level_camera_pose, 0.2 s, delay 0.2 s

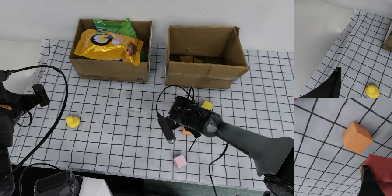R 154 689 248, 29 93 25, -42 -11 90, 34. L -330 490 238, -28 68 68, 93 2 36, 99. Camera 787, 1 90 43, 100 -1 0
R539672312529593525458489590034 L417623310472568568593502536099

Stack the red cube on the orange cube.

R539672309530593523463489592030 L417623309472568568593502536100
